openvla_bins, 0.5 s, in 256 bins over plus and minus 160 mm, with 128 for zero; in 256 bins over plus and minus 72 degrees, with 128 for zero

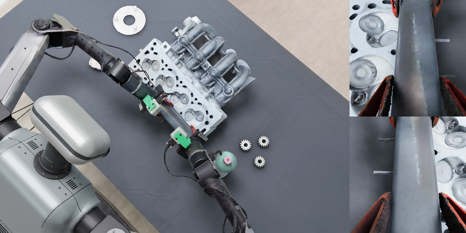R 46 64 1327, -22 -51 83, 70 -68 -23, 50. L -34 -27 1352, 67 53 52, -70 67 22, 50. Camera 1424, 1 -26 -96

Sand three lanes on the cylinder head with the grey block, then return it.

116 121 110 128 128 128 23 117 122 110 128 128 128 20
